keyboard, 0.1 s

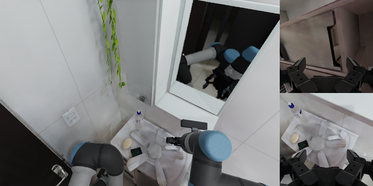R 180 621 293, -6 89 44, 99 12 -10, 85. L -134 1144 342, 51 54 67, 46 -83 31, 85. Camera 958, 0 72 70, 100 0 0

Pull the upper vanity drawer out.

L> d2 f7 w7 i1 l4
